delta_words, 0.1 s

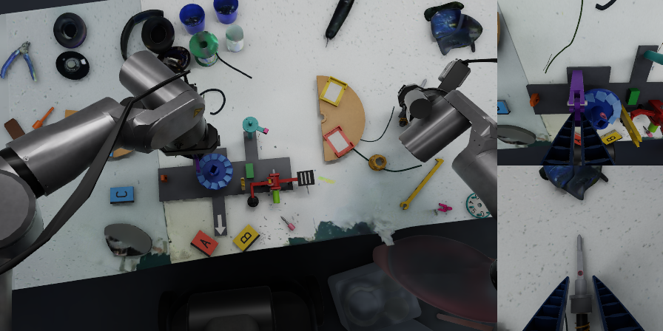R 415 807 297, 31 82 48, 85 0 -53, 31. L -117 754 149, 1 99 -11, 100 0 9, 7. Camera 859, 0 99 17, 100 0 0

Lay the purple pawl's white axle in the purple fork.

R close 1 L right 0 tipaway 0 close 7
